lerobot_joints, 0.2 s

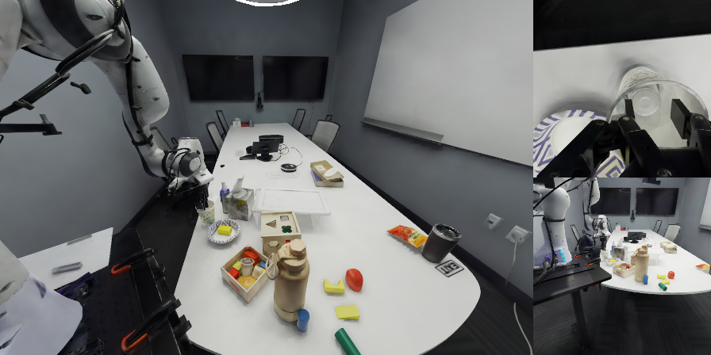R joints 26 38 3 -125 -10 164 78, 460 274 95, 1 0 -100, 65 76 0, 42. Camera 221 -412 597, 62 64 -45, 72 -70 -1
{"j1.pos": 26.4, "j2.pos": 38.4, "j3.pos": 3.0, "j4.pos": -125.3, "j5.pos": -9.9, "j6.pos": 164.3, "j7.pos": 77.8, "grip.pos": 48}

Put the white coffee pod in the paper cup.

{"j1.pos": 25.0, "j2.pos": 34.5, "j3.pos": 4.5, "j4.pos": -126.8, "j5.pos": -9.3, "j6.pos": 161.6, "j7.pos": 77.0, "grip.pos": 58}
